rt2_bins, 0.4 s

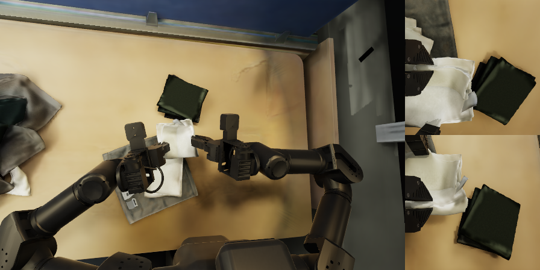R 369 21 180, 30 33 -90, 13 -94 -31, 10. L 346 142 167, 25 -31 -92, 12 -93 35, 9. Camera 306 215 1018, 9 -25 -96, -2 -97 25

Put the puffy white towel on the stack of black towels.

0 165 119 127 129 128 102 255 177 119 127 131 128 103 255
